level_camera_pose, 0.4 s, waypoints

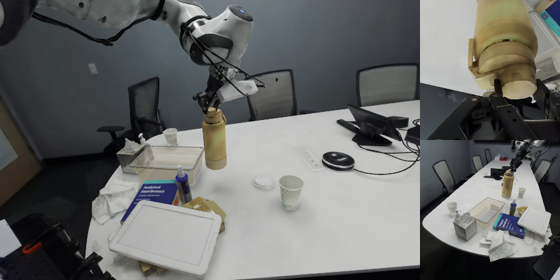R -27 251 734, -31 84 44, -84 -2 -55, 42. Camera 628, -5 46 89, 99 11 0
R493563433469584544416498445042

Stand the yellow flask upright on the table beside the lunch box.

R501580432475587543414501449003
